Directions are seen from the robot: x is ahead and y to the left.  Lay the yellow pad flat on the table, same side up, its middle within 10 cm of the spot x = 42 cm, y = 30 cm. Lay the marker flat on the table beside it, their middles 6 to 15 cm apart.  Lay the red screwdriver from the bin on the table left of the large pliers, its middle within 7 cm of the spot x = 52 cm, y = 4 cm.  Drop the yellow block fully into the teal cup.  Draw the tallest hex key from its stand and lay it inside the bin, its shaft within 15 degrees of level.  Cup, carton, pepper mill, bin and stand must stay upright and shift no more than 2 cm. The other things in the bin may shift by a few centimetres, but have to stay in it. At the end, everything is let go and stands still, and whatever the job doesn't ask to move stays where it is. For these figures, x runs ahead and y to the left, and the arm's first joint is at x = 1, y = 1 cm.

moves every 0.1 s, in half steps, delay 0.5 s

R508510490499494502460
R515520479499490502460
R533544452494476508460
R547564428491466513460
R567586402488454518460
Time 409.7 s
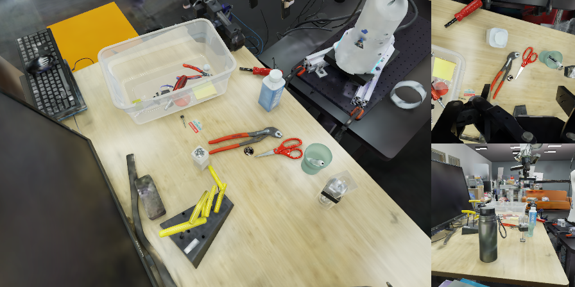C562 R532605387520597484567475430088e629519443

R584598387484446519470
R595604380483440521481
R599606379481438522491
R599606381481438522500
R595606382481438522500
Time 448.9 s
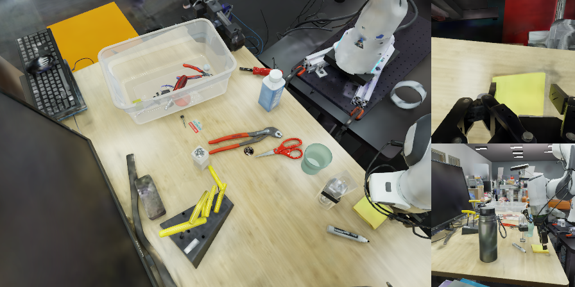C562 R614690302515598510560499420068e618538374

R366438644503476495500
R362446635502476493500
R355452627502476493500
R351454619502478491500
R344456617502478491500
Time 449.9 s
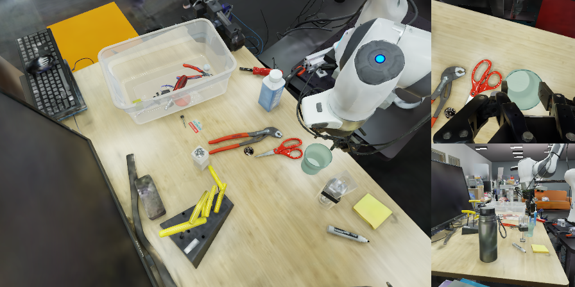C562 R571665341513598514573500432046e610521407

R328464603505478495500
R326472603505476495500
R324480604507476494500
R324488604507476494500
R333494595507478494500
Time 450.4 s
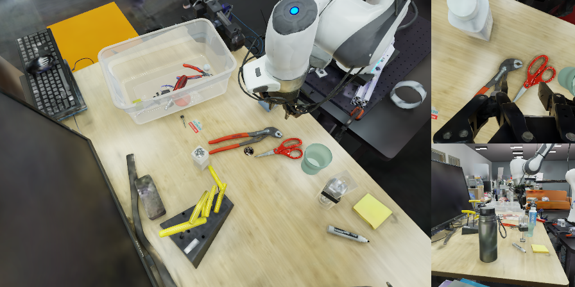C562 R542658361514598515579498439046e605520412

R341500587505480495500
R347508581505480495500
R351514578504480493500
R357528570505482495500
R361540563505482495500
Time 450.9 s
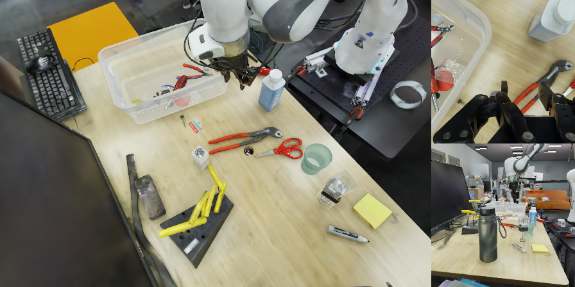C562 R512652380512598516586498448046e597523409

R370562548503484495500
R379578536503484497500
R400576522501486498500
R417566513501488498500
R441544503499490498500
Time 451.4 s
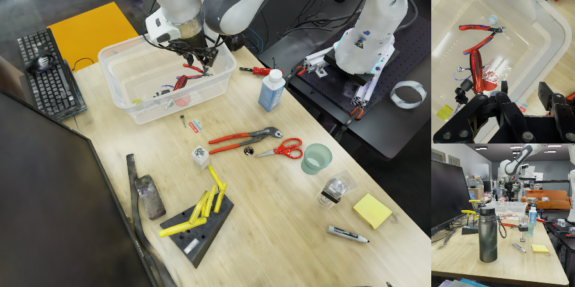C562 R486653396510598520590500456046e584531402

R460522496498492499500
R474508494496494499500
R480500495496494499500
R484498496493494498500
R487500497495496497500
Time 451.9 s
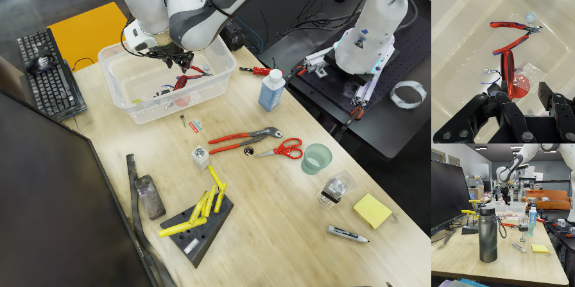C562 R470665403509597524592501461046e570543397

R489502499495496497500
R494504502
R500504500
hold
R503500497
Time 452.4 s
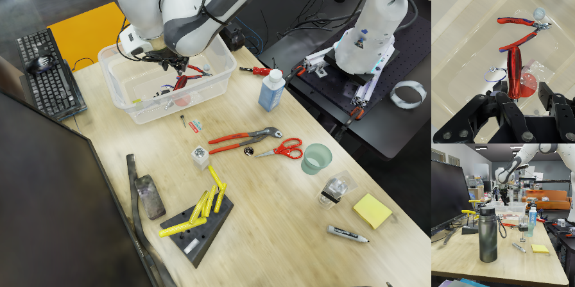C562 R467666403508597524593501463046e568546396

R503498497
hold
hold
hold
R504514507
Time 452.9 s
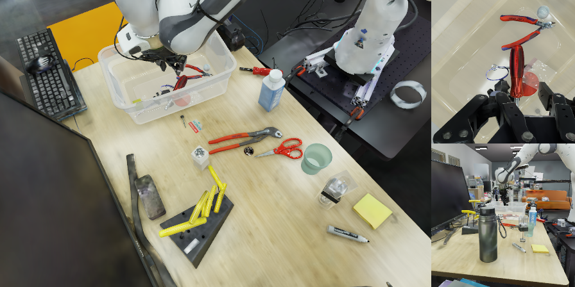C562 R465667403509597522593499464046e566547396

R505530513498498501500
R511562526496496501500
R516590539495494503500
R517602543497494503500
R517602541497494505500
R510586530499496504500
R503572520
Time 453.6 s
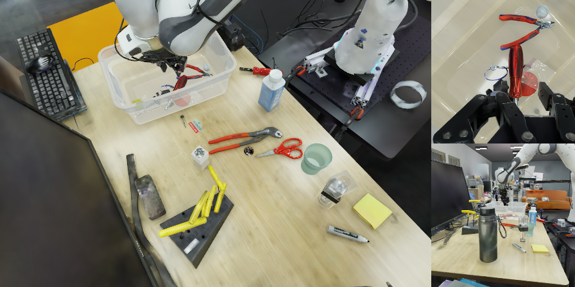C562 R466668403510597522594499465046e566548396

R501556512
R498548509
R503534510501498504500
R505526513503498503500
R503516512
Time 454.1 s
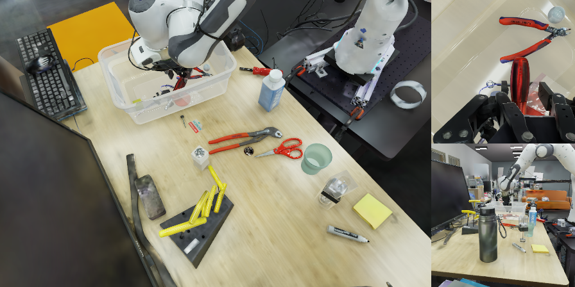C562 R468685410510597521594498467046e561553397

R502508508
R500504506
R500500506
R500500506
R500500506
